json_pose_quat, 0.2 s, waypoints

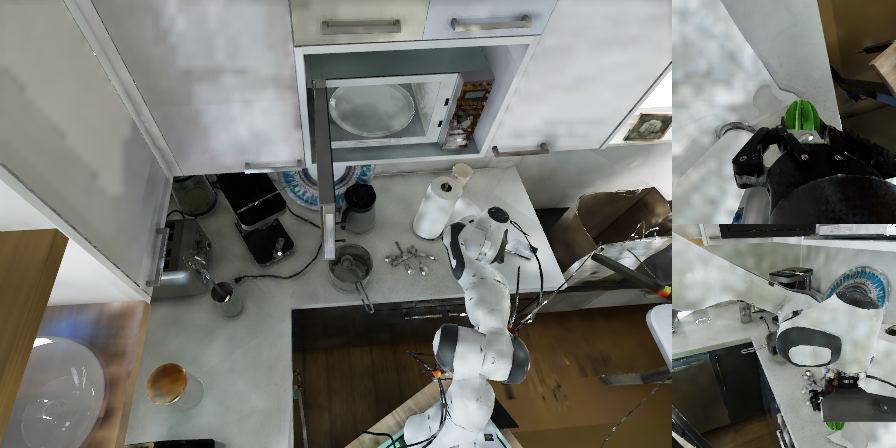R 434 -467 107, 7 1 -100, -63 78 -4, 56. Camera 115 309 1439, 45 -28 -85, -53 -85 0
{"arm": {"position": [0.434, -0.467, 0.107], "rotation": [0.038, -0.335, 0.941, -0.006], "gripper": 0.056}}

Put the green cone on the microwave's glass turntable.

{"arm": {"position": [0.440, -0.439, 0.184], "rotation": [0.114, -0.292, 0.950, -0.012], "gripper": 0.016}}
